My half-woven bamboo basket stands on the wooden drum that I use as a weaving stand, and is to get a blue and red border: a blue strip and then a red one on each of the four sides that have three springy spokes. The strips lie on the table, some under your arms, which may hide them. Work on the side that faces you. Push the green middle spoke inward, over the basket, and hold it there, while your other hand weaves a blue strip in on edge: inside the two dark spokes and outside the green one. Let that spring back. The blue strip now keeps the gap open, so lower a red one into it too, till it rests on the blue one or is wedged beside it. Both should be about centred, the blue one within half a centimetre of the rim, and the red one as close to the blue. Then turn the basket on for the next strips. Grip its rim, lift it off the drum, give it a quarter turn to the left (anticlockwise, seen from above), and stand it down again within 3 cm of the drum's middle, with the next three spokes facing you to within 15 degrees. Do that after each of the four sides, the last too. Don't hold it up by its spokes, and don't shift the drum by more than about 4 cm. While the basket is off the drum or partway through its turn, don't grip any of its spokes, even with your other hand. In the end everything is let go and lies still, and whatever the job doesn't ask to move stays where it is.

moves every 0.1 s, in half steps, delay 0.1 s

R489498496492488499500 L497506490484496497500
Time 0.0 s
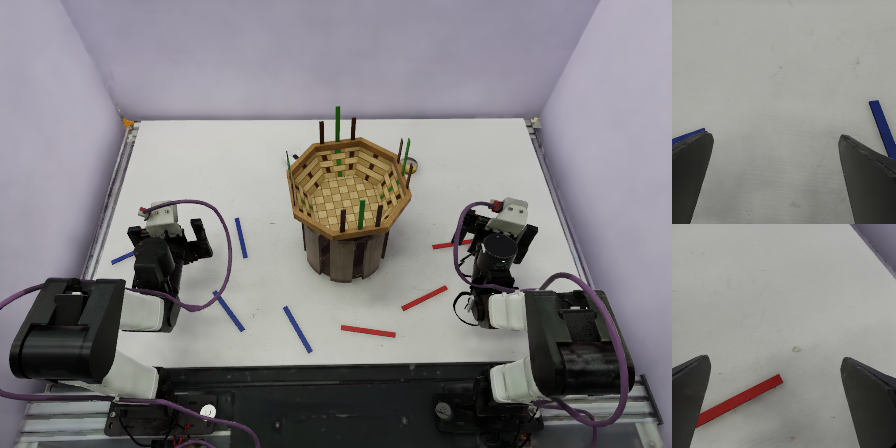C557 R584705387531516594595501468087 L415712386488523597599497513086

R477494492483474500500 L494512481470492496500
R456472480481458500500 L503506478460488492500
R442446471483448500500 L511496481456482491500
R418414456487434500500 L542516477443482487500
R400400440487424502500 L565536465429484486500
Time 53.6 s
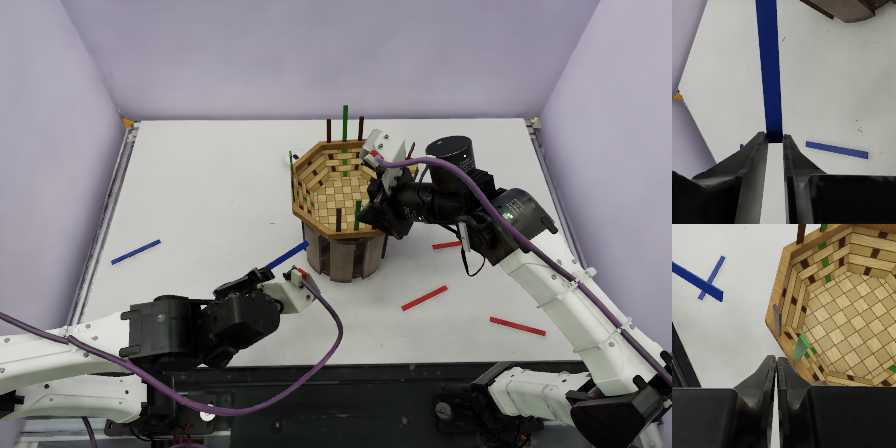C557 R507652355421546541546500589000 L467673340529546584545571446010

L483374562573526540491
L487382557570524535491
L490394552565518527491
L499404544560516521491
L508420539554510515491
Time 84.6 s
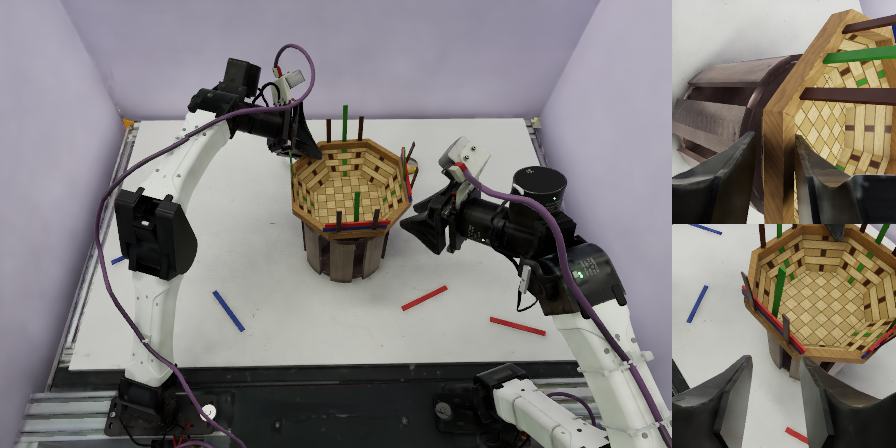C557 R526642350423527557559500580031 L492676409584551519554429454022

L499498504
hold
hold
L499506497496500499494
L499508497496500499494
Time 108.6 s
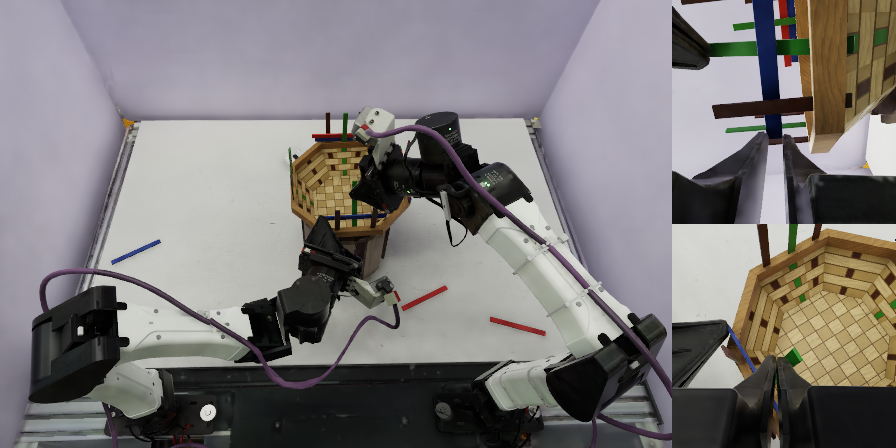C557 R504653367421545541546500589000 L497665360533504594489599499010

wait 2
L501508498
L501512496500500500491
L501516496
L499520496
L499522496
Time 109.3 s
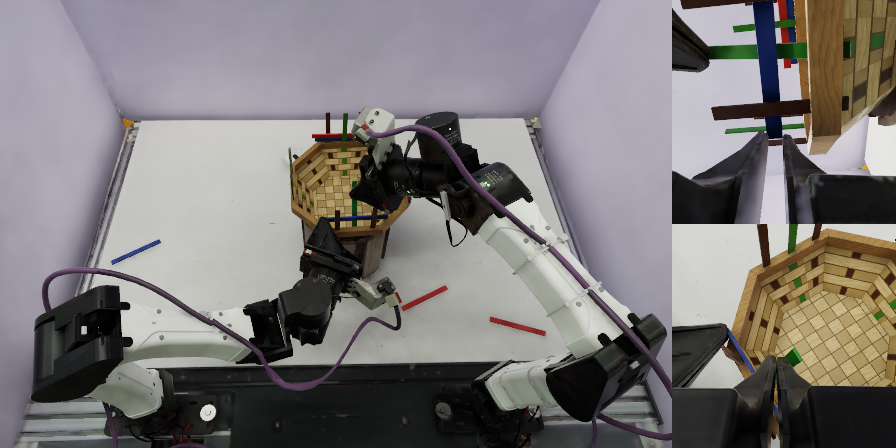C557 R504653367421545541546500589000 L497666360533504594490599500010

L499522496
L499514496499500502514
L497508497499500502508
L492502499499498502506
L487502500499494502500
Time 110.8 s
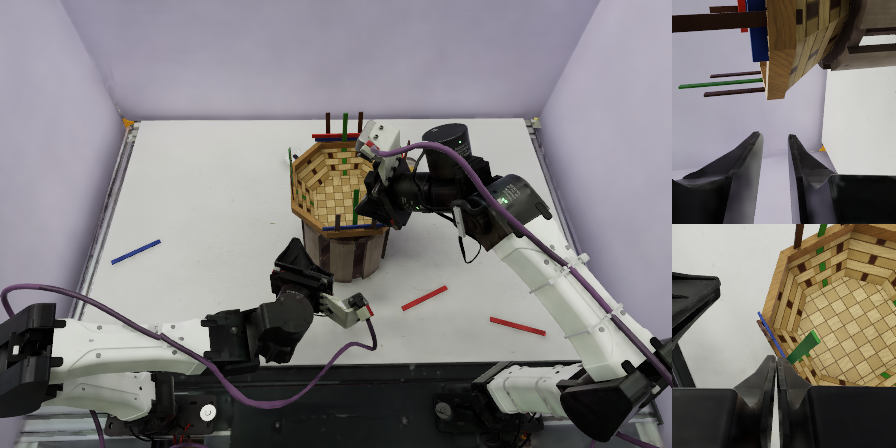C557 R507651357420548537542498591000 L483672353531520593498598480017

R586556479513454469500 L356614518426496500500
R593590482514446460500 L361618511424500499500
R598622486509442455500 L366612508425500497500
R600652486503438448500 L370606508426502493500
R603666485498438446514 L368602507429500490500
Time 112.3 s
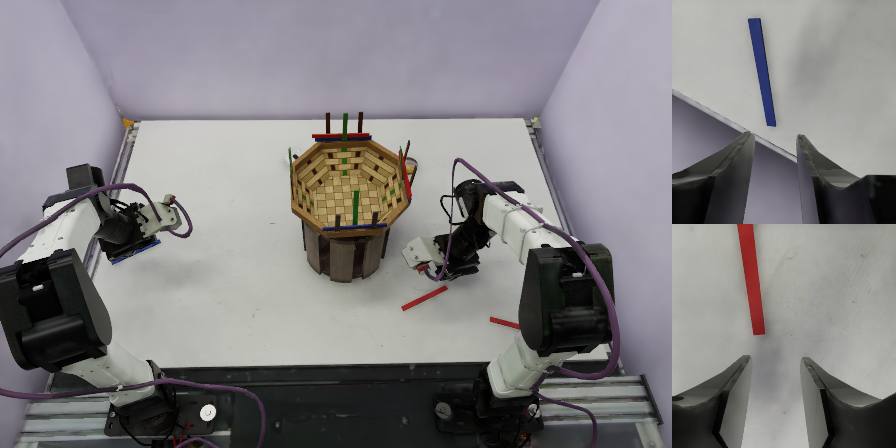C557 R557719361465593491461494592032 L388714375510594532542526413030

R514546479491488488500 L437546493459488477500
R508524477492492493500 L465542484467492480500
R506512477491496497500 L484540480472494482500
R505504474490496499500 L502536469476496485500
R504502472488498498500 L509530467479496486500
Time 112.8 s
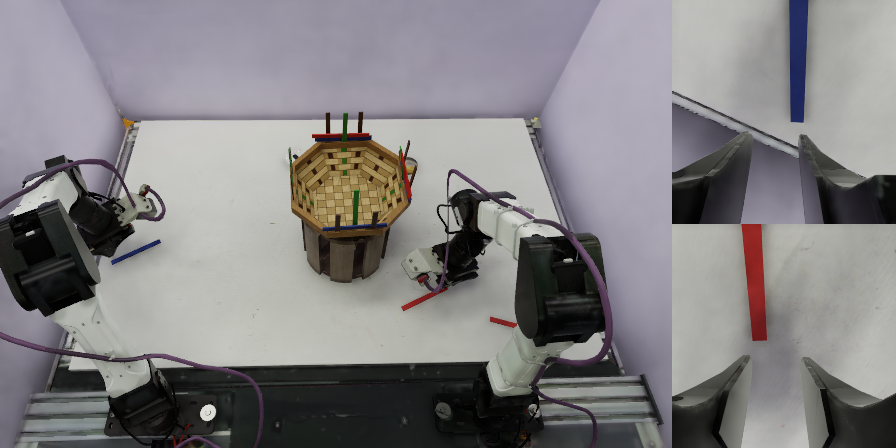C557 R559726361469595491457495590032 L375725380515597517549508413031

R504502470488498498500 L511516470485496488500
R504502470486498497500 L510504472489496490500
R504502470486498497500 L509498474491496490500
R503500473488498498500 L509496474491496490500
R503500480492498499500 L509496474491496490500
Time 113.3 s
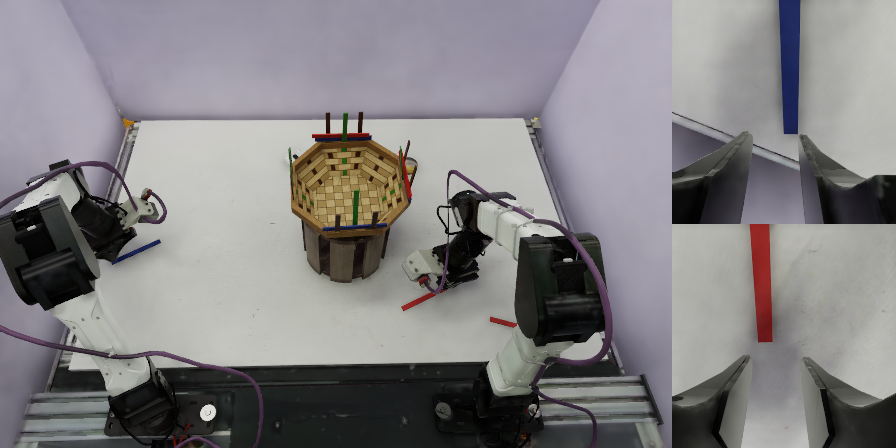C557 R559727360470595488456497590032 L375728379516598514549504413031

R502500488 L509496474491496490500
R500500494 L509496475490496492500
L508496482494498494500
L508498490496498494500
L508498496
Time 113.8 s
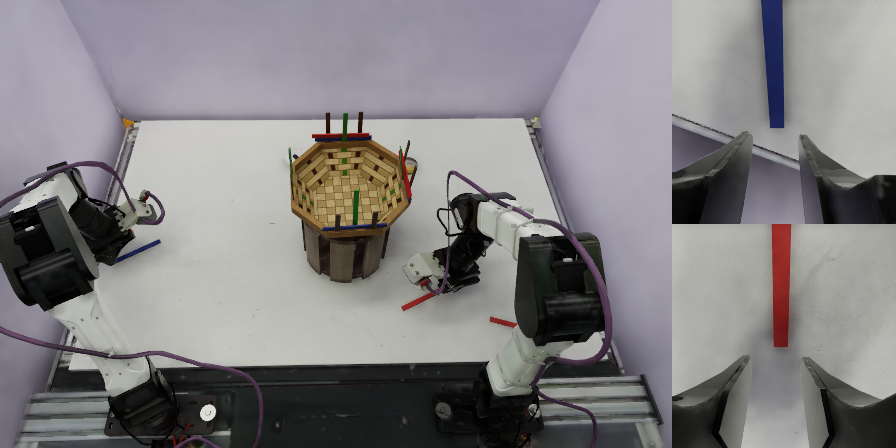C557 R560727357470594485455500589032 L375727376518598510550500413031

L504498499
R501498504 L503500503
R501498504
R499498504
hold
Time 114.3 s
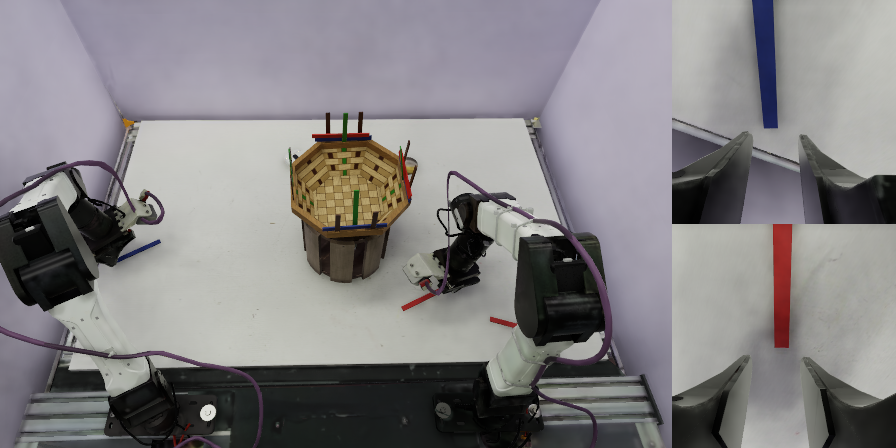C557 R560727357470594485455500589032 L376727376520598509550498413031

R499498504
R501500504
R497508508
R496520511504502501500
R497524509
R495528507
R496524505
R496522505
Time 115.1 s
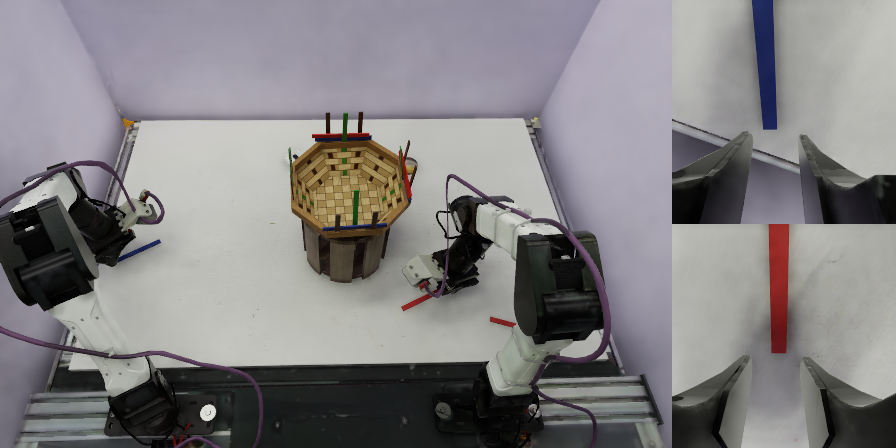C557 R559729358470594486455499589032 L376727376520598509550498414031

R497520503
R497520501498502499500
R497516501
R497514501
R497508501
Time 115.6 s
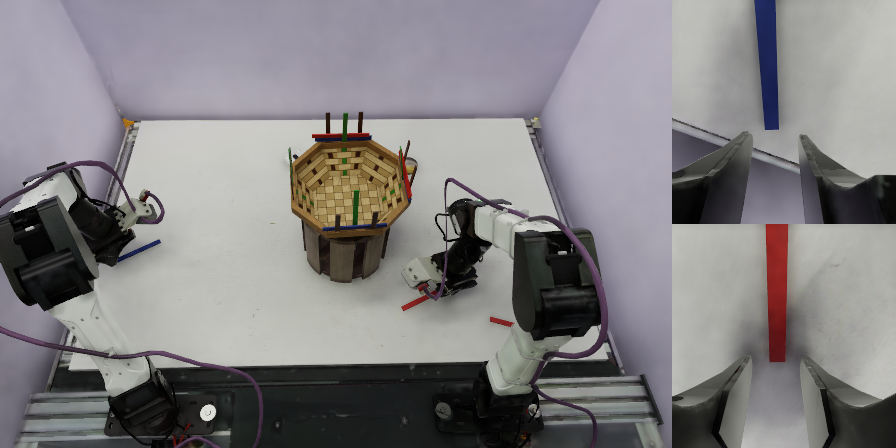C557 R559732358470594486455499589032 L376727376520598510550498414031

R497504501
R498504499
R498504499
R498504499
R498504499
R498504499
R498504499
R498504499
R497504501
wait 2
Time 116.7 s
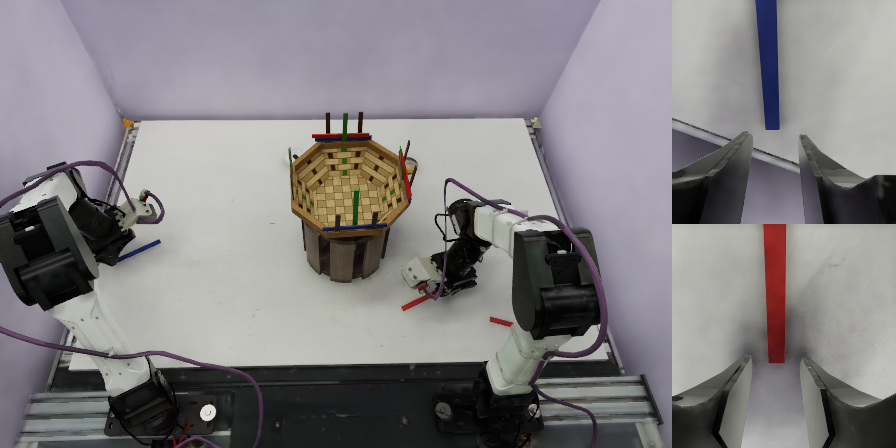C557 R559732358470594486456499590032 L376727376520598510550498414031

hold
R498504499
hold
R497506501
R497510501
R497510501
R498510499
R498508499
R498510499
R498510499500500500468
R497508501500500500468
R499508496498500499478
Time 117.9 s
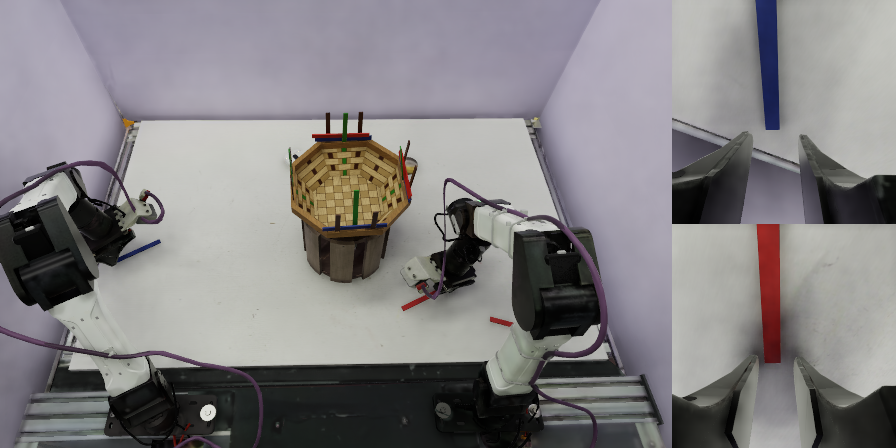C557 R559732359470595487456498590016 L376727376520598510550498414031

R501508492496500499491
R503508492496500501491
R503508492496500501491
R499486491501504503491
R497464490509508505491
R488424487525514509491
R478386490542518513491
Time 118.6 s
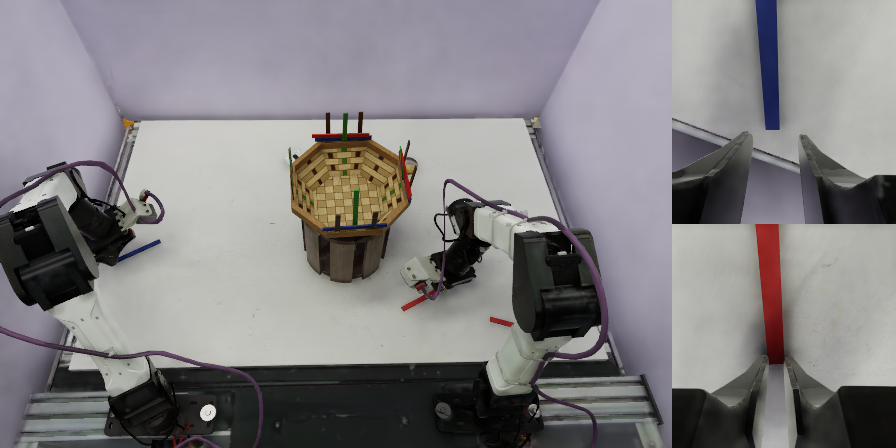C557 R559731358470595489458497591010 L376727376520598510550498414031

R465344498564522516491
R456326498574524517491
R455324495578526519491
R461324497581528518491
R471322505584532514491
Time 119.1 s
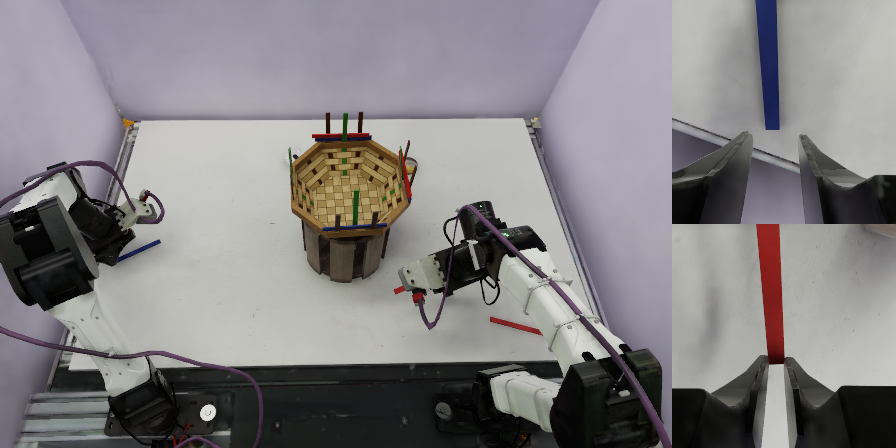C557 R552703356464588530467458584010 L376727376520598510550498414031

R475316510588534514491
R476306513593536518491
R476290515598536522491
R466278512600530529491
R459270509598526534491
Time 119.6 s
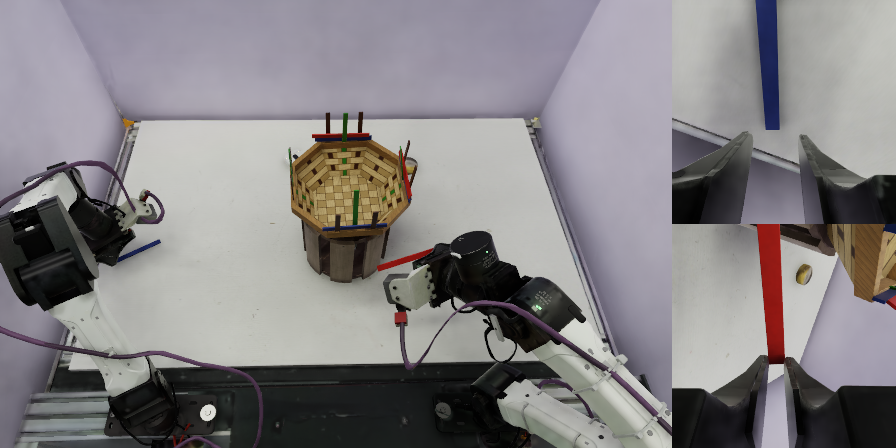C557 R542675352461561569474421555010 L376727376520598510550498414031

R456284510590520540491
R458300511582518544491
R465338522570516543491
R465374528558514539491
R467428539546512531491
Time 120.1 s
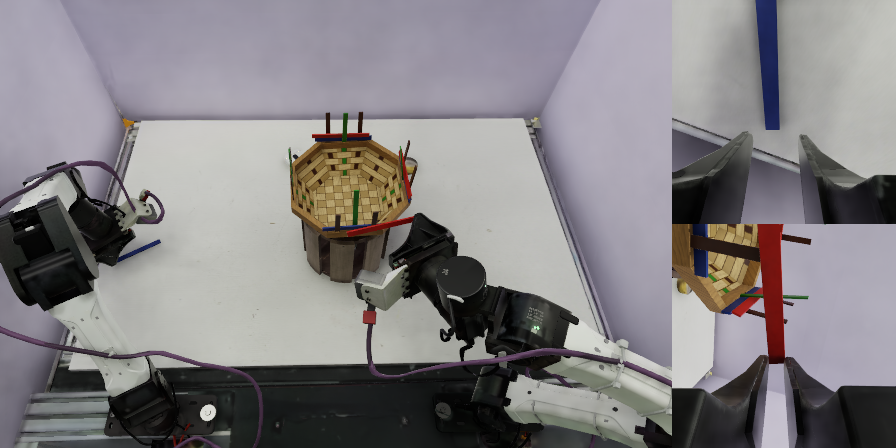C557 R528650352455521587487402517010 L376727376520598510550498414031

R470460544539510526491
R482472540531510521491
R494472534525510519491
R505452521522508522491
R513442511519506524491
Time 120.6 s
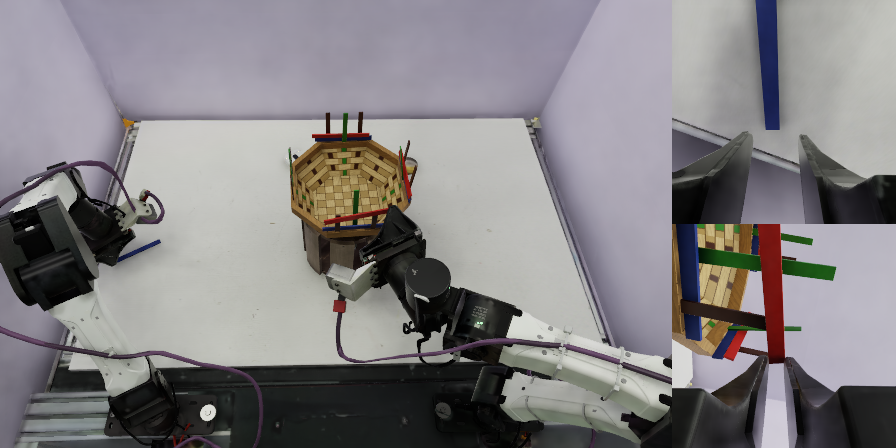C557 R520656359457511590487401506010 L376727376520598510550498414031

R515440505516504520491
R515446505515504518491
R516450503512504515491
R516452503512504515491
R514456503510504514491
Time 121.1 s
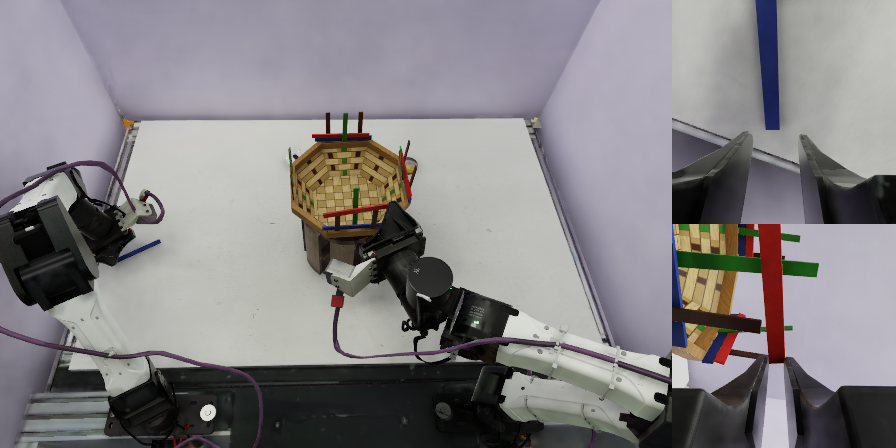C557 R520653360458507590491400503010 L376727376520598510550498414031

R511462500509502512491
R506472500507502509491
R503482499504500506491
R502490501
R500496500
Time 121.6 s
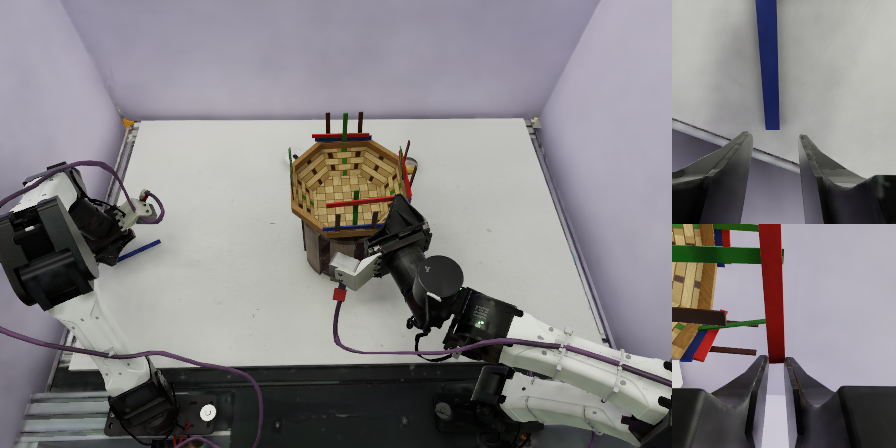C557 R521649360459500591497400499010 L376727376520598510550498414031

hold
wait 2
R494502504499498504491
R490506509499496508491
R490518509501498509491
R490532509501498509491
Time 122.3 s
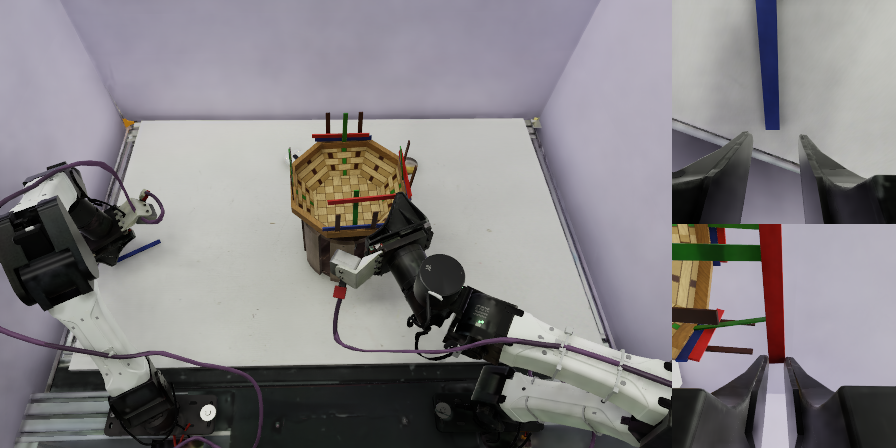C557 R522648361459499591498400498010 L376727376520598510550498414031

R489554502500498506491
R489576500
R487590500
R486594497496498501491
R487584495494498498491
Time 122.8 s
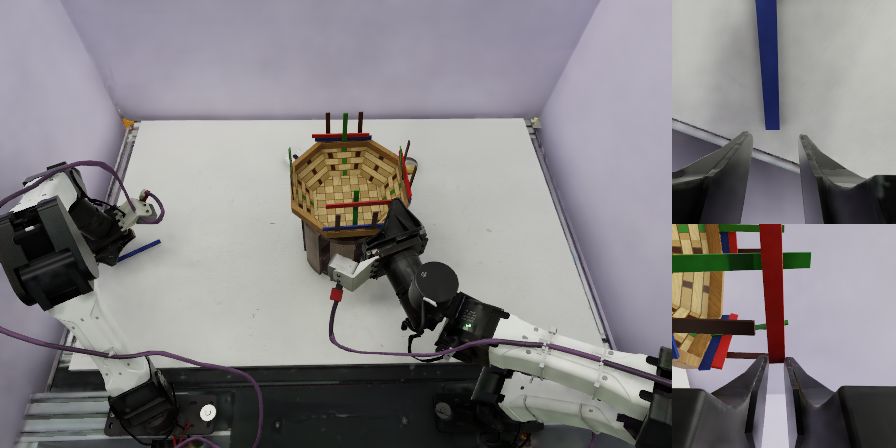C557 R521655362460497591501400497010 L376727376520598510550498414031

R489572494494498498491
R492548493
R496536492
R498532493
R498530493
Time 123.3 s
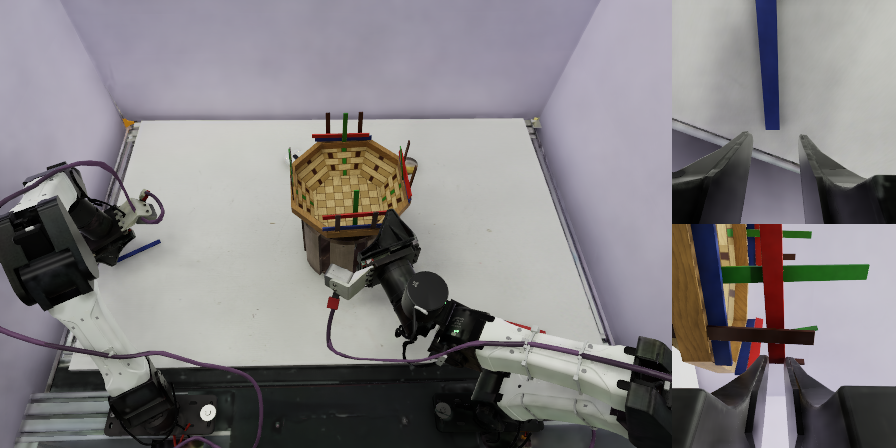C557 R520662362459497591500400497010 L376727376520598510550498414031

R498534493494498498492
R498534493495498496491
R498532495495498496491
R499518497
R500506500
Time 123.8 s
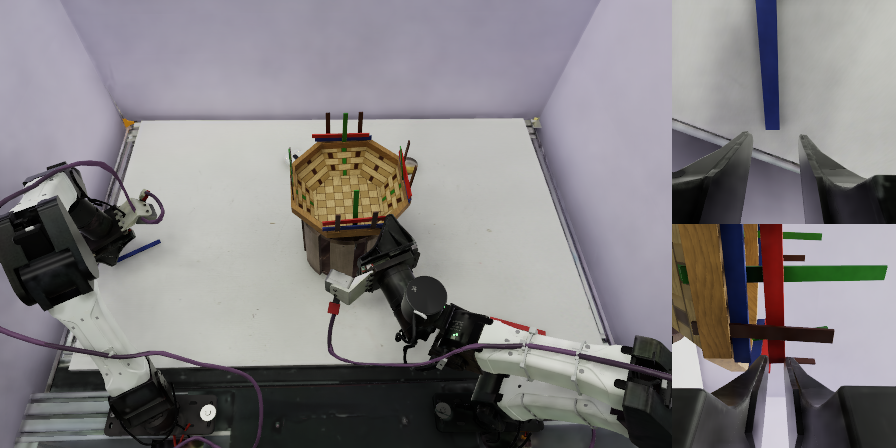C557 R519665361459499591499400499010 L376727376520598510550498414031

hold
hold
R500502500
R500504500
R500502500500500500508
R500500500
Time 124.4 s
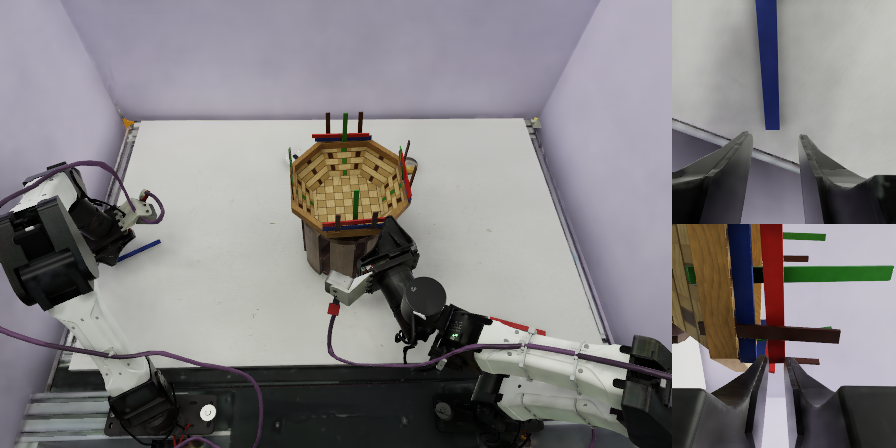C557 R519666361458499591499400499010 L376727376520598510550498414031

R500498500500500500514
R500496500500500500507
R506498502500504500500
R509500503499508497500
R512504485497506497500
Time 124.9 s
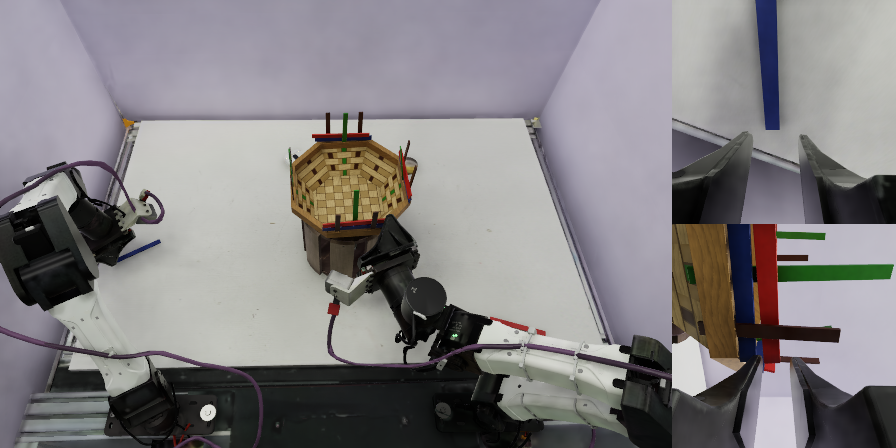C557 R520666361459499591500400499018 L376727376520598510550498414031

R510508465495504496500
R522510461492506499500
R543512466489512502500
R546522478478526507500
R536530481471532511500
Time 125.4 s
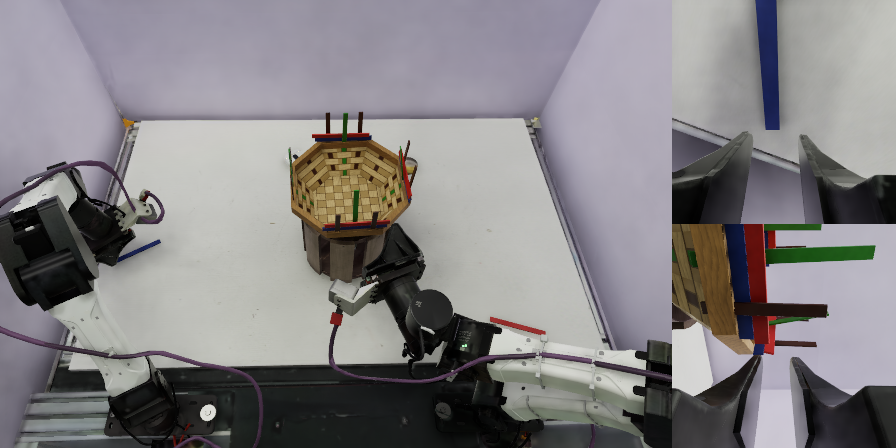C557 R522665356461499592504400501018 L376727376520598510550498414031

R481532470459534513500
R439516464454538518500
R392498464445542517500
R376494467441546511500
R382492493439550504513
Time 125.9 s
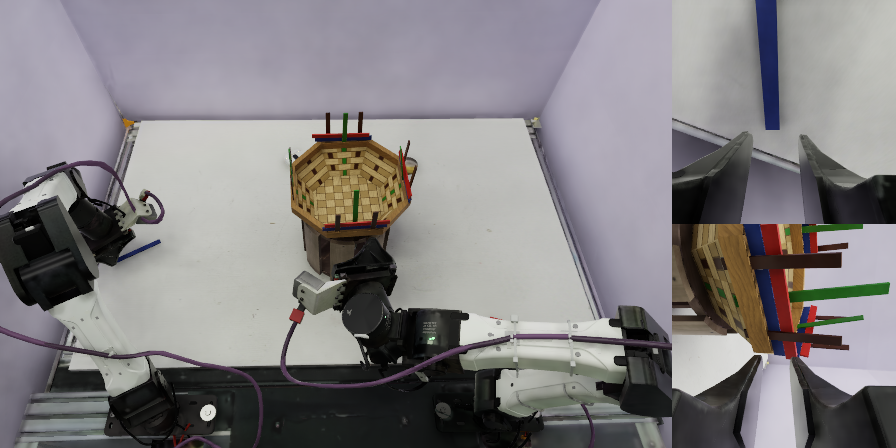C557 R508667350473521594516405525018 L376727376520598510550498414031

R385484509437552499513
R385482532437550499523
R392494549437548497514
R431516563443542499511
R476534568451536500500
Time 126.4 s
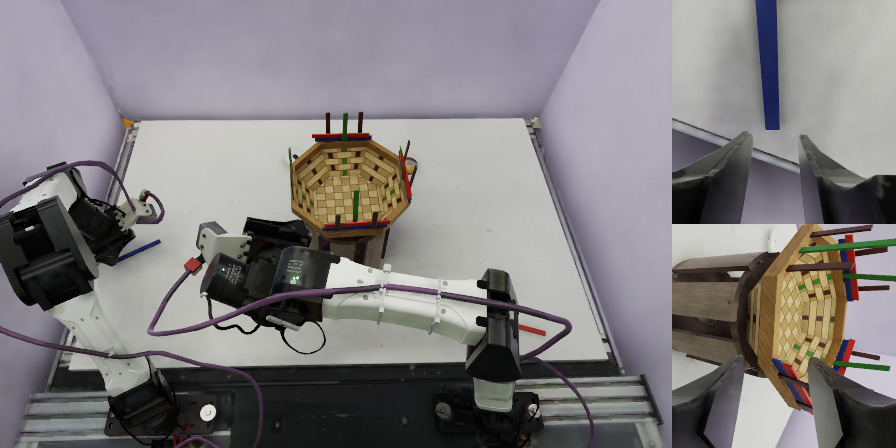C557 R477662354488545588533418546042 L376727376520598510550498414031

R533552556460528492500
R569556539469518487500
R573540521477514488500
R561524515486510493500
R545498516495514502500
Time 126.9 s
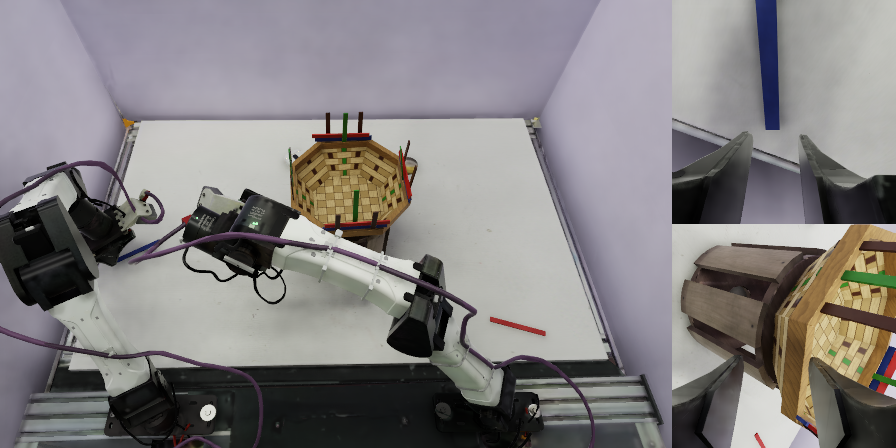C557 R478674365504562578539427556043 L376727376520598510550498414031

R541488516498516506500
R540490518499516504500
R541494521498514499500
R541494521499512497500
R540494518498512495500
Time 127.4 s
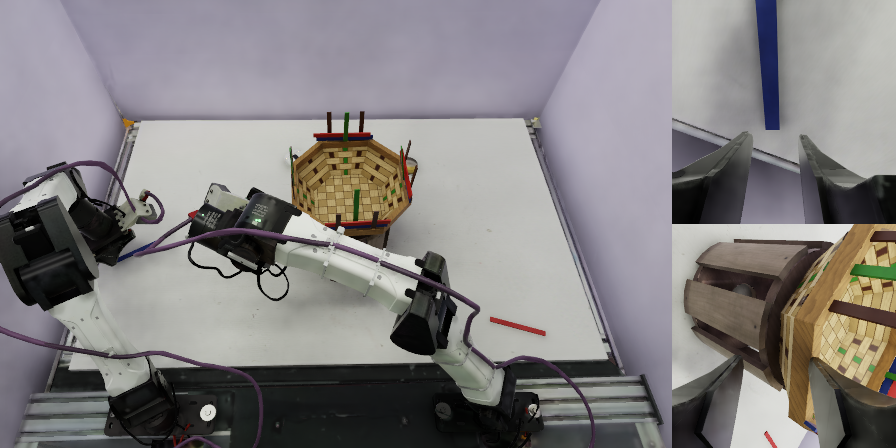C557 R479675366505563578544429554043 L376727376520598510550498414031

R538494513496508494500
R537494509496508492500
R537494509496506492500
R537494509496506492500
R535494508496506492500
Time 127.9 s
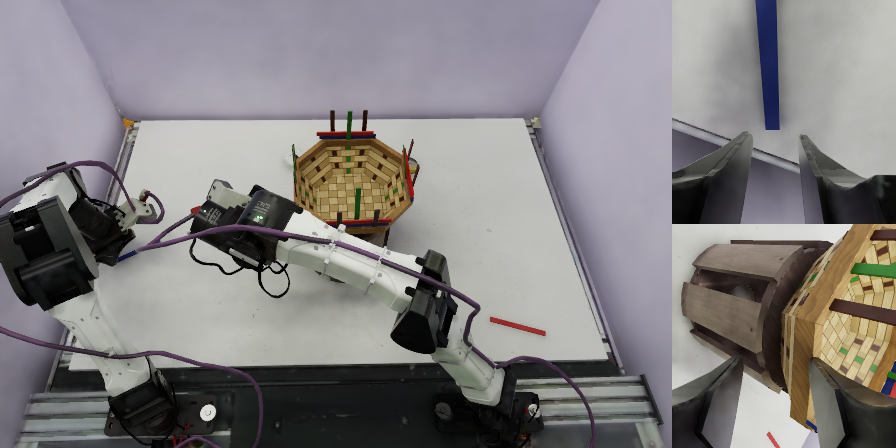C557 R480675368506562578546429553043 L376727376520598510550498414031

R532494505496504492500
R520494498496502494500
R507494492
R497494490
R492492493
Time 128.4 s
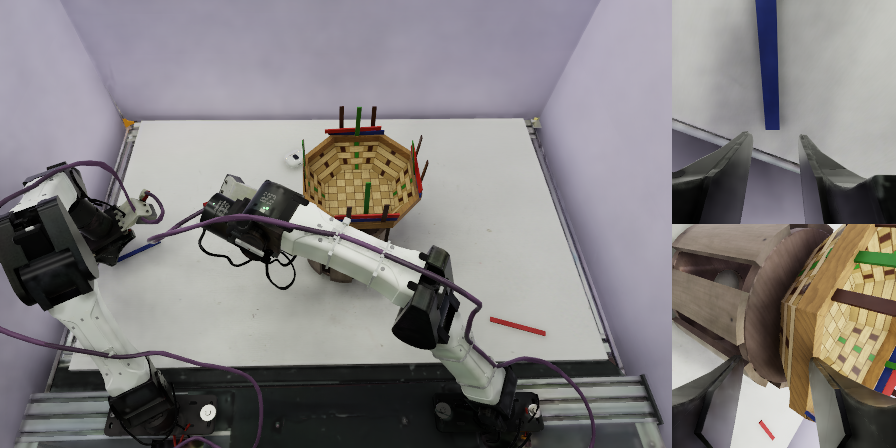C557 R485676369512564576544428553043 L376727376520598510550498414031

R489492496
R488492498502498505500
R487492500504498506500
R489494500504498506500
R490496503502498505500
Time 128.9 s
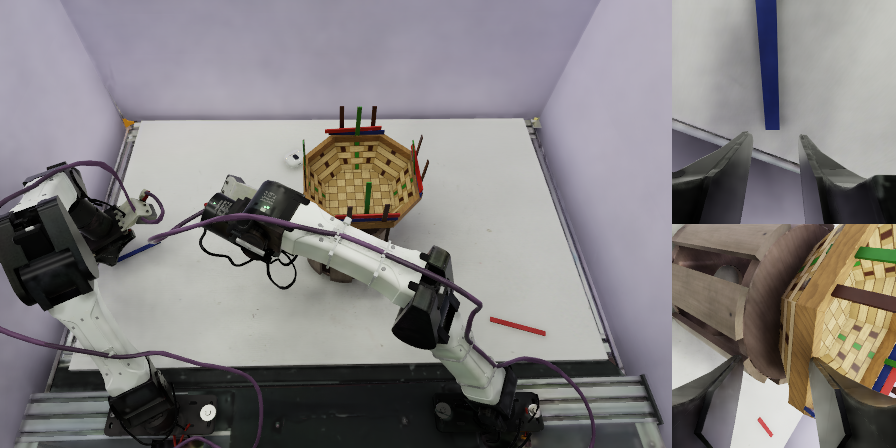C557 R486675369512565575544428554043 L376727376520598510550498414031

R493496502
R496496501
R497496501
hold
hold
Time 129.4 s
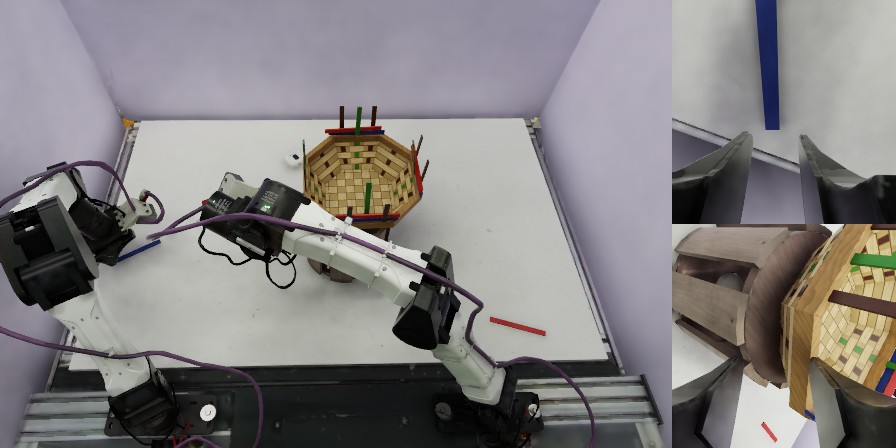C557 R485675369510564576546429553043 L376727376520598510550498414031

hold
hold
R503504499
R503504499
hold
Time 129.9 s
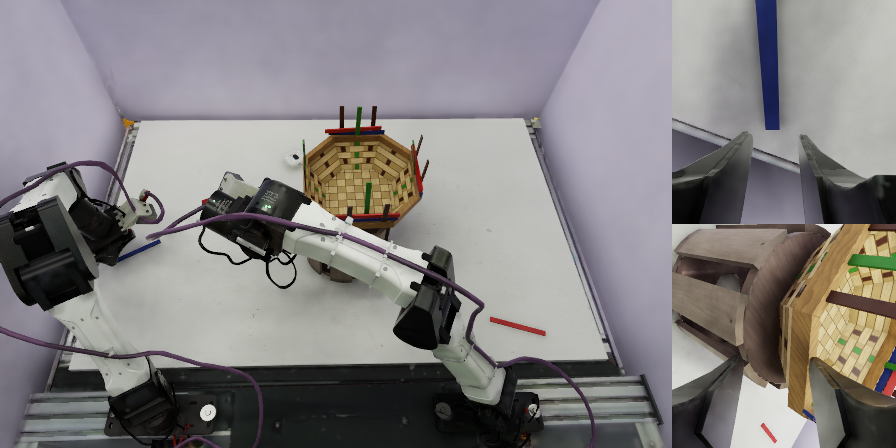C557 R485674369510564576546429553043 L376727376520598510550498414031

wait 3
R504492501500502500500
R508482503500504500500
R514480509501506503500
R517482517501508504500
R522504522500508500500
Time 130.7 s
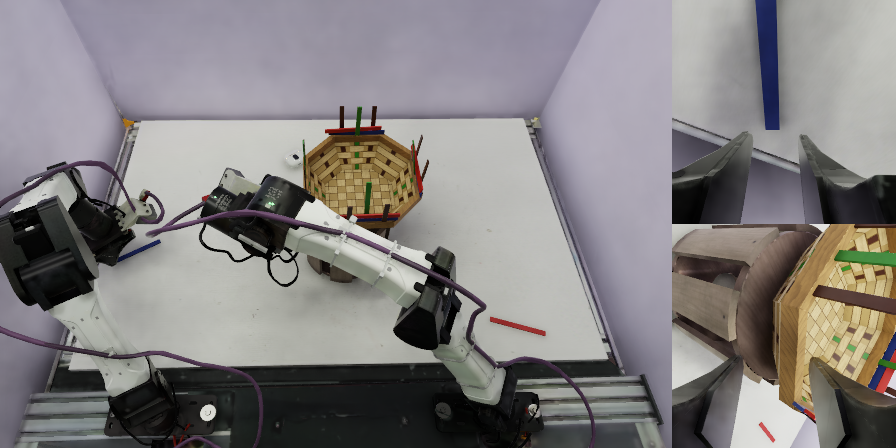C557 R485672369509563577547429553043 L376727376520598510550498414031

R527512524500508500500
R530518523499506497500
R527516520
R513506517
R504502512
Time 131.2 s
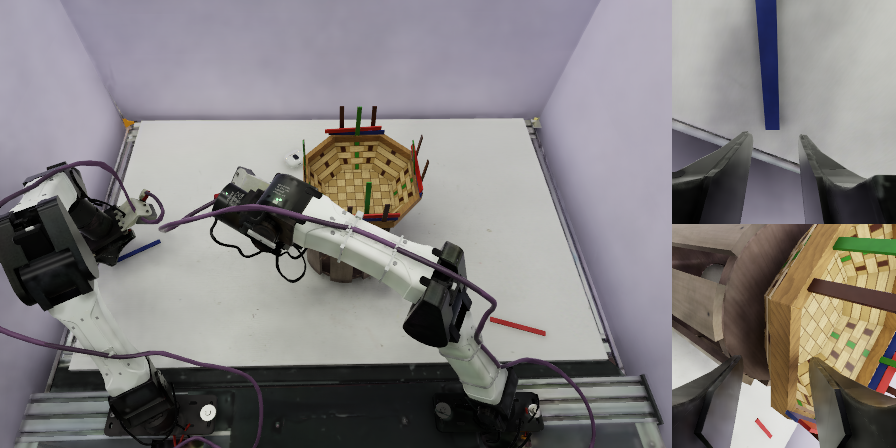C557 R490674372513564576546429553043 L376727376520598510550498414031

R498498512
R499502510
R501502509
R504502508
R504502508
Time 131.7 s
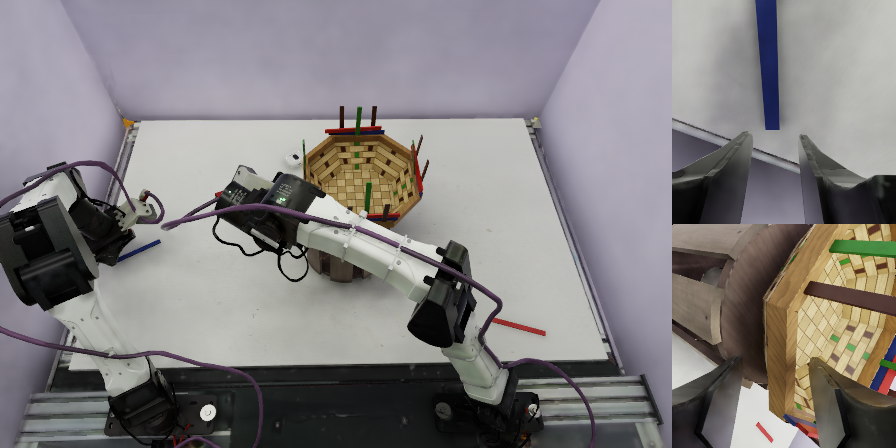C557 R490674372512564576547429552043 L376727376520598510550498414031

R502502505
hold
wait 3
R502508505
R504514512500502500500
R510516514
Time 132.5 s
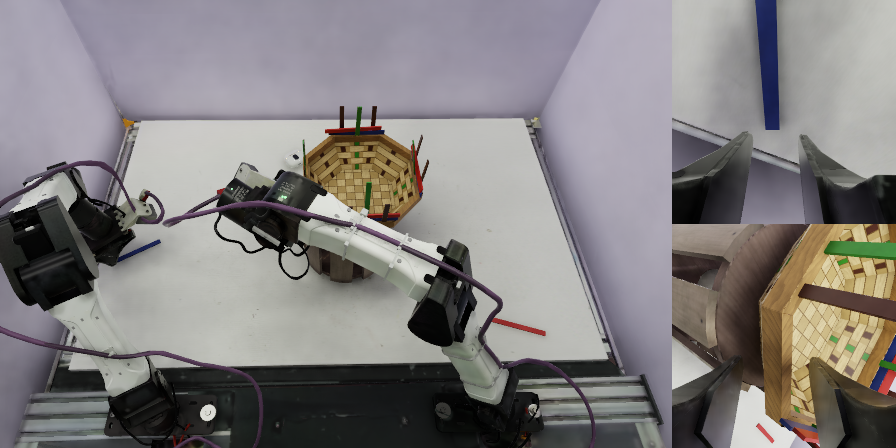C557 R490675373512564576548429552043 L376727376520598510550498414031

R514512515500504500500
R509506510
R507496505
R504494501501500503493
R503494499502500501493
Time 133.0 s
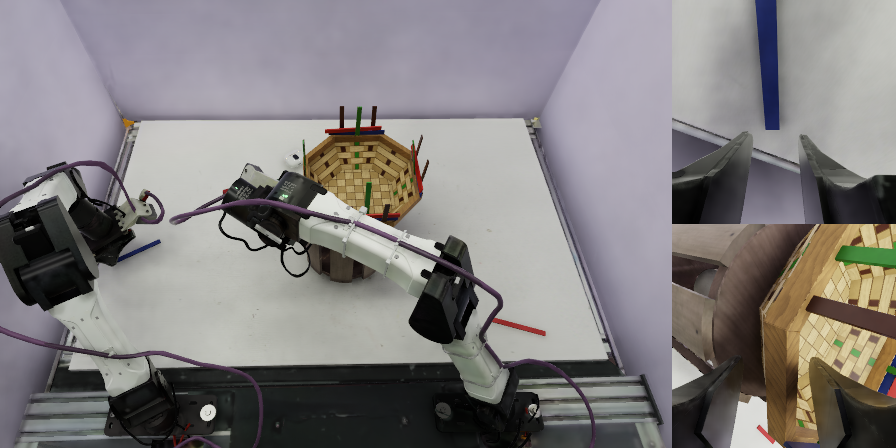C557 R492678376514564575548429551043 L376727376520598510550498414031

R503492499502500501489
R503492499502500501494
R504492499502500501495
R503492499
R502496501
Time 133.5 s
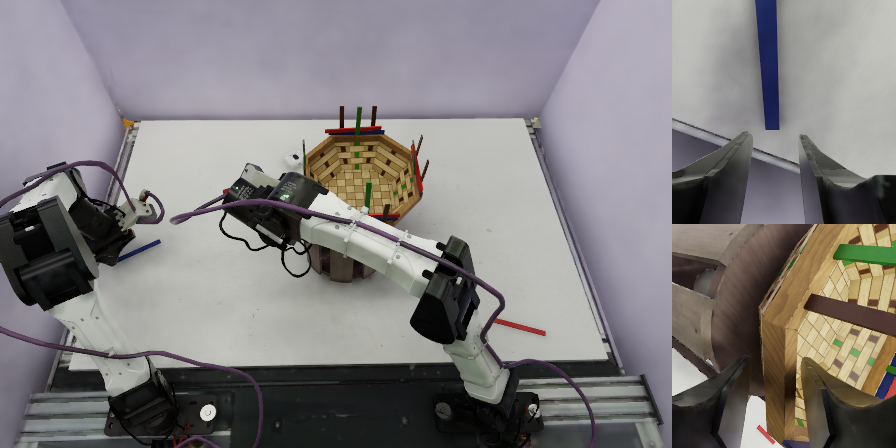C557 R492677375514564576548429551032 L376727376520598510550498414031

hold
R499502502501500498494
R499502502500500500494
R499502502500500500495
hold
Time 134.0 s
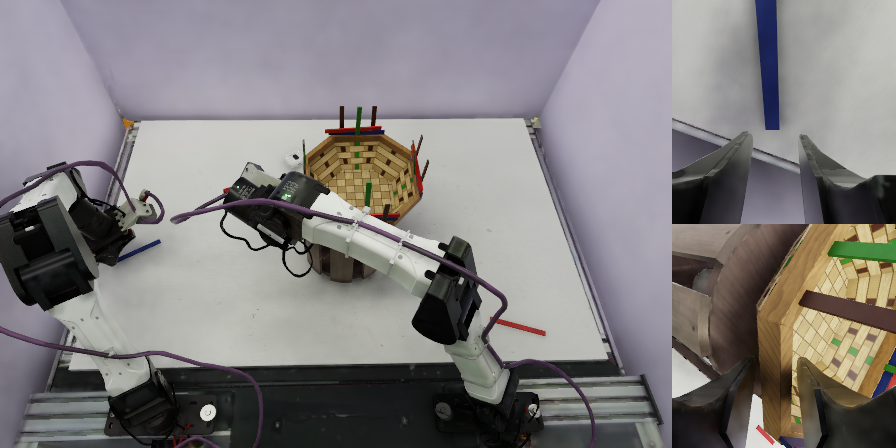C557 R492677375514564576548429551027 L376727376520598510550498414031

hold
hold
R502502501501500498493
R502502501500500500493
R502502501501500498495
hold
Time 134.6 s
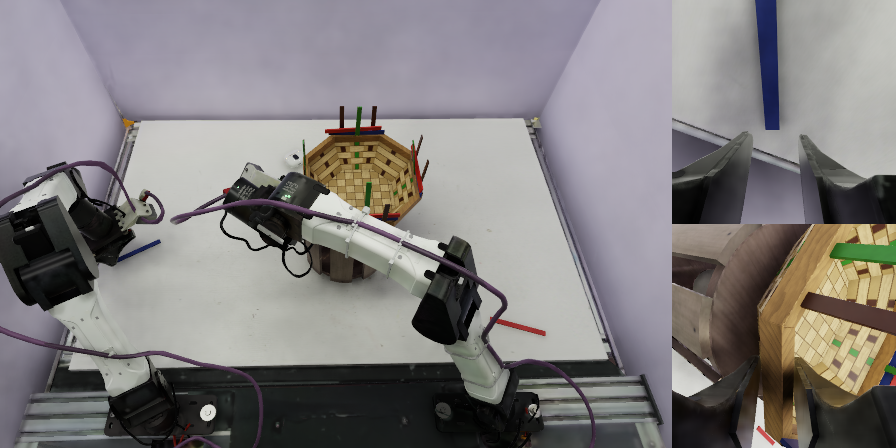C557 R492677376514564576548429551020 L376727376520598510550498414031

hold
hold
R500498500500500500493
R500498500500500500493
R501498498500500500494
R501500498500500500495
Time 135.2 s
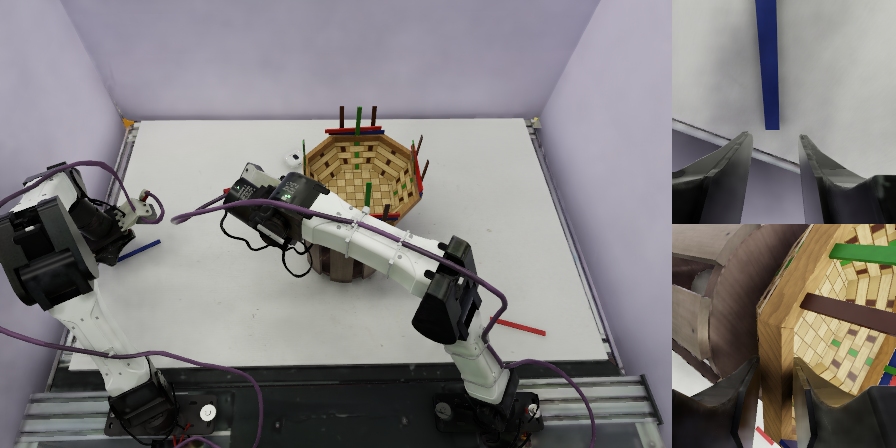C557 R492677376514564576548429551019 L376727376520598510550498414031

R501500498500500500495
R500500500500500500482
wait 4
R500482500499498497490
R499464497497496497490
R493446495499484497490
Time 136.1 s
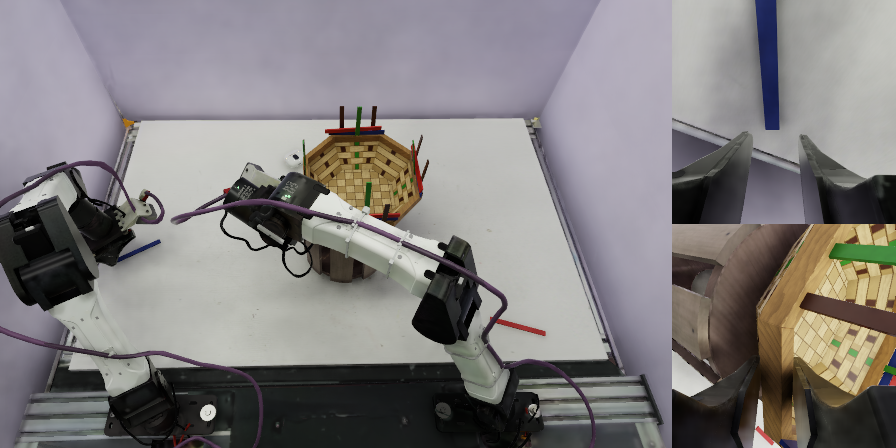C557 R492676375513564576548429551019 L376727376520598510550498414031

R487440495501472498490
R495458483498454493490
R500456470499440496490
R509452461502428501490
R505446461506422506490
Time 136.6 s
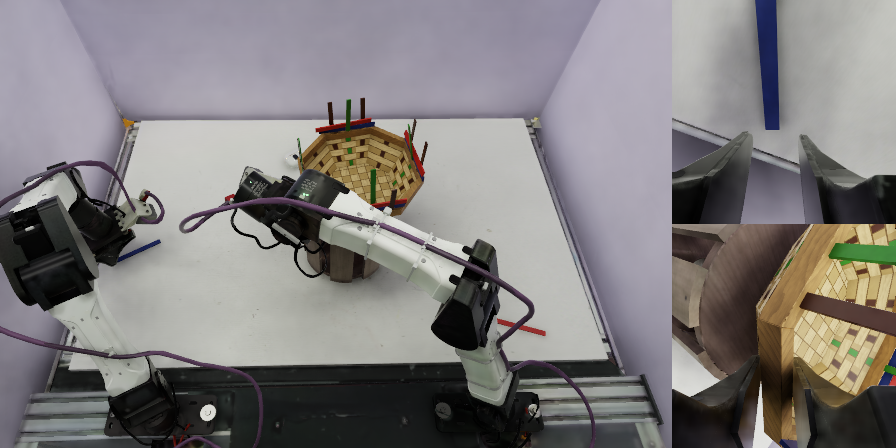C557 R495671372502567574535430562019 L376727376520598510550498414031

R499456466507418509490 L491508501
R493470470507416509490 L484518503502500501500
R490482475506414506490 L484522503
R492484480506414508490 L484526503
R493480485507412511490 L490524505
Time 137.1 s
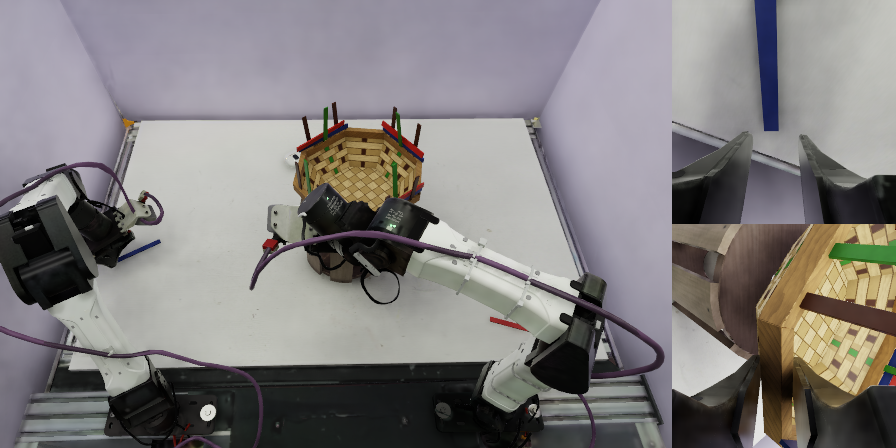C557 R503668362470569566505432573019 L375729376520598509551497414031

R493476485508410513490 L491522507
R492474487510408514490 L493520508
R489472488512406515490 L490518509
R489474494514406515490 L493516508
R492476499514408515490 L494514506
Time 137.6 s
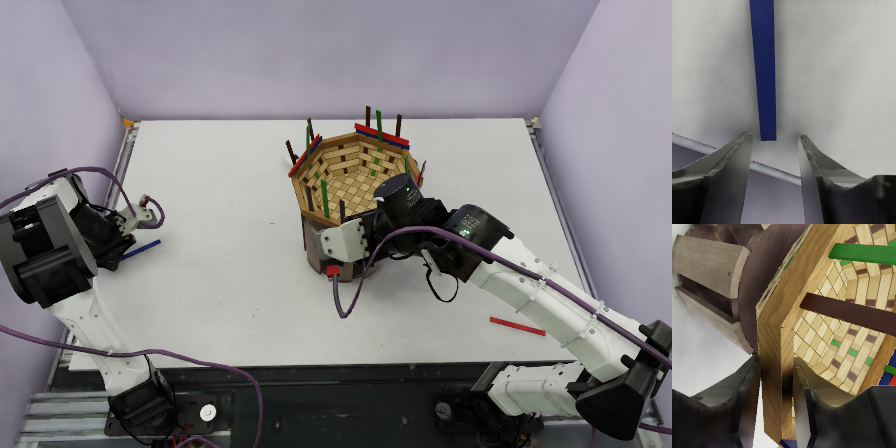C557 R512668359445569547476433570019 L375732375520597509552497414031

R496486505514414515490 L494510506
R497494508512420513490 L494508506
R492508510509432512490 L494508504
R489522513505442510490 L494508504
R483522511500456511490 L494508506
